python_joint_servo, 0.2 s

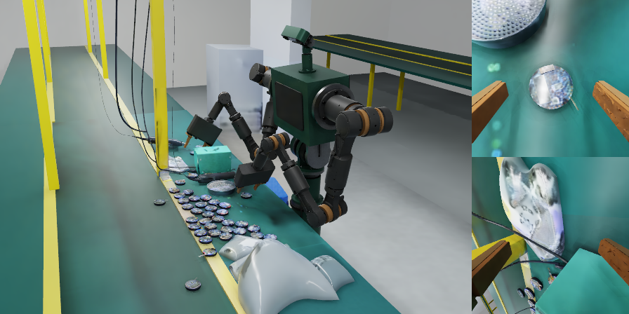R joints 120 -115 90 132 -29 -119 -108, 353 -428 82, 55 0 -83, -83 2 -55, 72. L joints -95 -103 163 -126 -3 105 11, 251 0 39, 5 -55 -83, -100 -9 0, 66. Camera 921 1670 832, -33 -88 -34, -94 35 0
right.servo_j([2.096, -2.014, 1.564, 2.308, -0.503, -2.071, -1.886])
right.gripper.move(0.072)
left.servo_j([-1.660, -1.797, 2.843, -2.192, -0.047, 1.836, 0.190])
left.gripper.move(0.066)

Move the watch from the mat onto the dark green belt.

right.servo_j([2.098, -2.010, 1.569, 2.311, -0.498, -2.074, -1.889])
right.gripper.move(0.071)
left.servo_j([-1.617, -1.823, 2.827, -2.186, 0.000, 1.842, 0.228])
